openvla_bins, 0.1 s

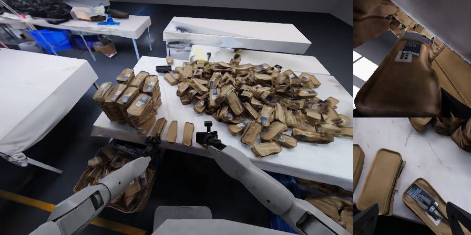R 184 110 826, -3 -17 99, 100 -3 3, 83. L -157 127 949, 27 -77 58, -79 18 59, 66. Base. Camera 907, 0 -60 -80

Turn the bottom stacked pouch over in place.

128 128 128 128 128 128 238 128 129 128 139 106 145 71 128 128 128
